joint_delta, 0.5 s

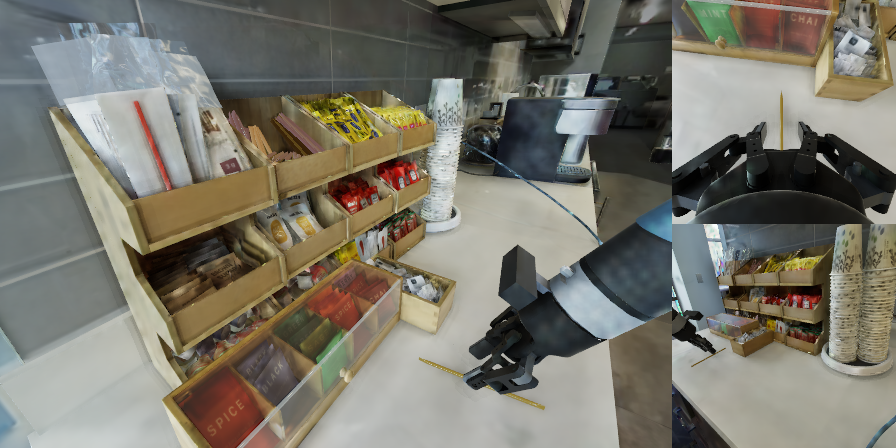R joints -177 -91 144 -173 -87 -5, 429 167 38, 50 7 -86, 14 -99 0, 47. Camera 398 519 400, 57 -71 -42, -79 -62 -3

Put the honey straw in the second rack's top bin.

R502513506486499501501
